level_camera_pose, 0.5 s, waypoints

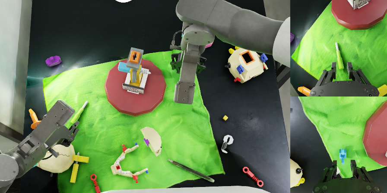R 109 838 343, 0 100 1, -99 0 13, 30. L -191 839 203, 35 72 60, 74 18 -65, 24. Camera 891, 0 95 31, 100 0 0
R527709336500600501401500513030 L452710301535572560574518435024

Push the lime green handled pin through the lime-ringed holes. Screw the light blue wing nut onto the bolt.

R527709336500600501401500513031 L450712299531575558588501452023
